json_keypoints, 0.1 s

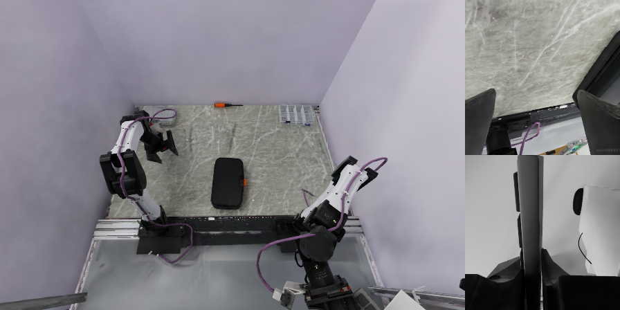R -282 -261 411, -96 -26 -10, 19 -36 -91, 9. L 303 293 127, 11 -34 -93, 25 -90 36, 88. Camera -187 13 955, 51 -2 -86, -2 -100 2
{"right": {"points": [-166.8, -230.1, 422.9, -284.8, -255.9, 424.7, -279.4, -266.3, 398.2]}, "left": {"points": [289.1, 333.7, 238.7, 316.2, 244.6, 145.8, 289.0, 341.6, 107.3]}}

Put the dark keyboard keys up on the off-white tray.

{"right": {"points": [-162.6, -241.6, 412.6, -275.9, -282.0, 407.0, -270.6, -289.1, 388.8]}, "left": {"points": [289.2, 333.7, 238.6, 316.2, 244.5, 145.8, 288.9, 341.7, 107.3]}}
